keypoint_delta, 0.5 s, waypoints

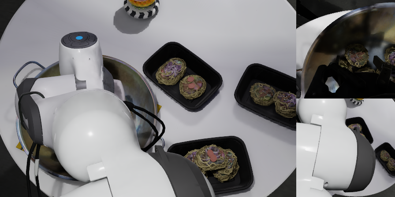R -147 1063 424, -4 96 -28, -82 12 56, 88. Camera 1105, 0 88 47, 100 0 0

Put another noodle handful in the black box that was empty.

R499522493495502504503500499
